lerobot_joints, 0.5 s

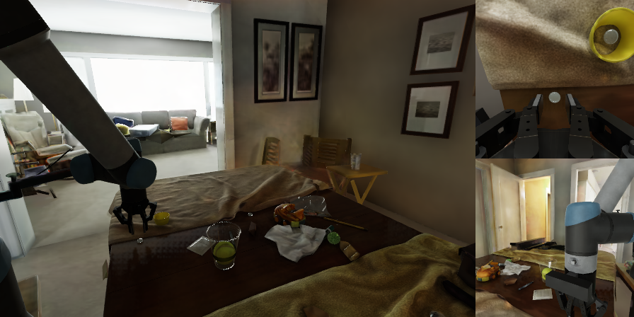R joints -157 -76 134 -148 -90 -43, 322 286 50, 0 0 -100, 92 -40 0, 30. Camera 126 -455 478, 63 73 -26, 76 -65 -1
{"j1.pos": -156.5, "j2.pos": -76.3, "j3.pos": 134.0, "j4.pos": -147.6, "j5.pos": -89.9, "j6.pos": -42.7, "grip.pos": 35}

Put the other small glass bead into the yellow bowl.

{"j1.pos": -156.4, "j2.pos": -76.3, "j3.pos": 134.5, "j4.pos": -148.0, "j5.pos": -89.9, "j6.pos": -43.4, "grip.pos": 36}
